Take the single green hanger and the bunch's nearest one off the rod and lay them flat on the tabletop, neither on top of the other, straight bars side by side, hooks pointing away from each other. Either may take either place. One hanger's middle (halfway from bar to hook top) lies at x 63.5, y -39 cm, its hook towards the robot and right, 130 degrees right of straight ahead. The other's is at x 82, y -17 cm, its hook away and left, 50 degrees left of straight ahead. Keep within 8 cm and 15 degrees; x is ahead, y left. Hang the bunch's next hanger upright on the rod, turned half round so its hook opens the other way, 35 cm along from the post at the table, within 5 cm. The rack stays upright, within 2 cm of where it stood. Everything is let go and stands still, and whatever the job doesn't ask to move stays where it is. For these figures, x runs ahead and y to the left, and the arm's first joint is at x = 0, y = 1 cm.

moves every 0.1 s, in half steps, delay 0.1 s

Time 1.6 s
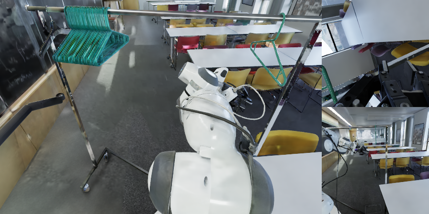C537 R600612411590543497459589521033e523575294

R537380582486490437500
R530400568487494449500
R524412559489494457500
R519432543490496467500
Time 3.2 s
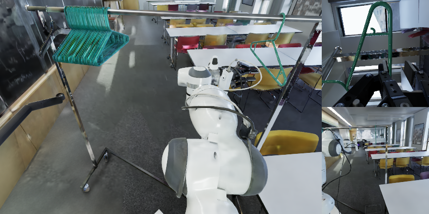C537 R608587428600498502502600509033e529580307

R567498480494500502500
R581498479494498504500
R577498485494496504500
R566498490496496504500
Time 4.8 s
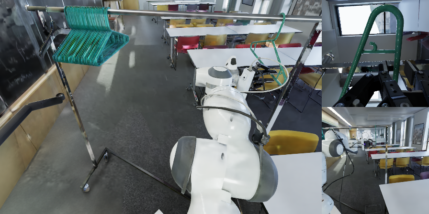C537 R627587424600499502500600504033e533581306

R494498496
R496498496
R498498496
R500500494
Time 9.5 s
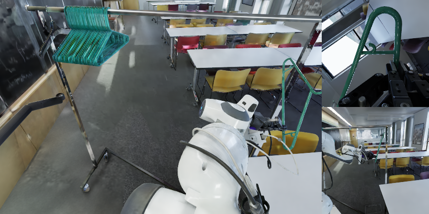C537 R623621373595530497477579557009e511573270

R549658419529530546492
R558660430525532549492
R567662444523534549492
R573666454521534549492
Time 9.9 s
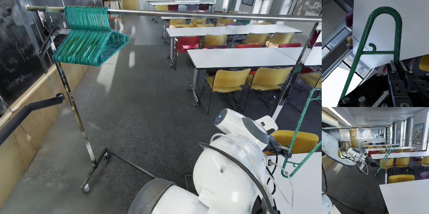C537 R629645359583554490469561573009e515572271

R582668461519536549492
R588666469519536547492
R597664476517534547492
R601664478517532545492
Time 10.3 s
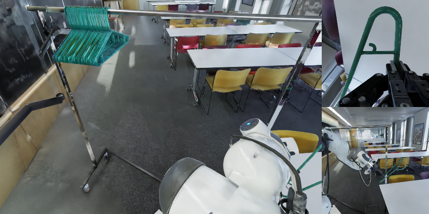C537 R638671350563575483472543586009e526573280

R605666478517528545492
R607666478519526545492
R605668478521522543492
R605670476522520541492
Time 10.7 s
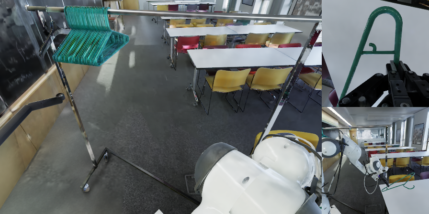C537 R650695344540590484481525595009e544578291

R599666476522516539492
R593662478524514539492
R579648487522508533492
R570634494520504527492
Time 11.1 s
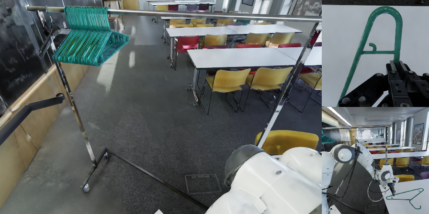C537 R662718337519598492491509599009e563589297

R548618505513498517492
R533608516509494512492
R517590523504492508492
R509574523504492504492
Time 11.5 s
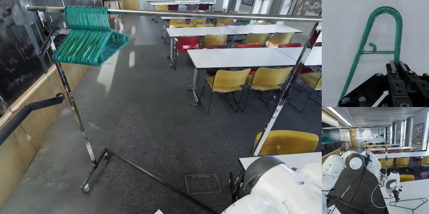C537 R669735334510599498496502600009e576600297

R507556520502492502492
R505544516502490502492
R505530512500490502492
R503518512500490502492
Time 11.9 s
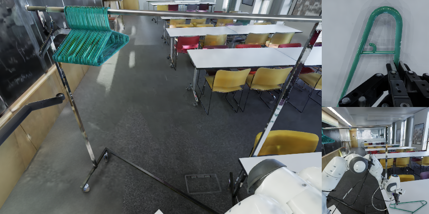C537 R669743336510600499496501600009e580605299

R503512512500490502492
R501510512500490502492
R501510510500490502492
R499510510500490502492
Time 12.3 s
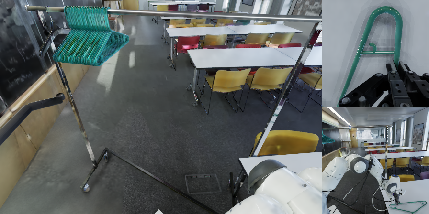C537 R670744336510600499495501600009e580606299

R498510508500492502492
R500508506
R500504504
hold
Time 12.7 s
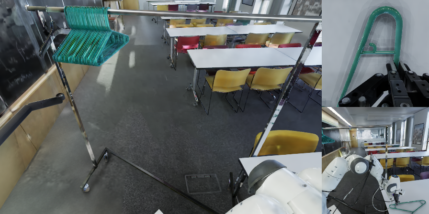C537 R670745337509600500492501600009e581607300

hold
hold
R498498498
R498498498
R496498498
R496498498
R498498498
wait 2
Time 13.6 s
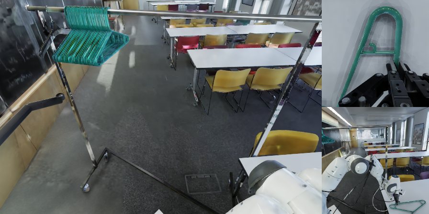C537 R670745337509600500491501600009e581607300

hold
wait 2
R498498498500502500518
R498498498500502500518
R498498498500502500518
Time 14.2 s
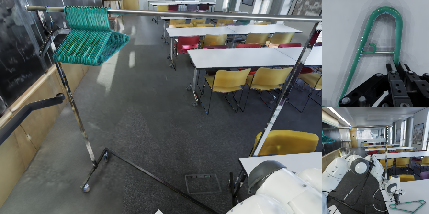C537 R670745337509600500491501600013e581607300

R498498498500502500509
hold
hold
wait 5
R498476498
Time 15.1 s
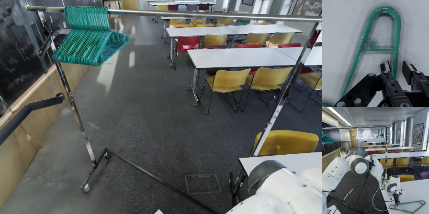C537 R670745337509600500492501600027e581607300

R498452498
R490418505500498502500
R481392509
R446390533504492508500
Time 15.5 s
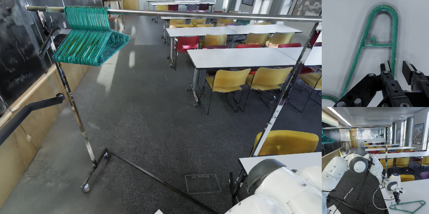C537 R670739338508600500492501600027e579604299

R413396557507488512500
R381406583509484517500
R365412594511480519500
R358414599511478519500
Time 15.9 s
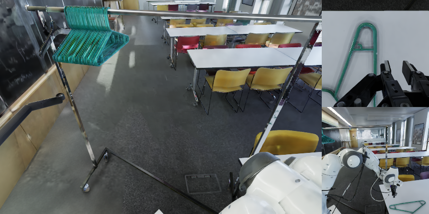C537 R660723347502600503490497599027e570594297

R357414597513476517500
R357414593513476517500
R359414590513478517500
R361414588515478515500
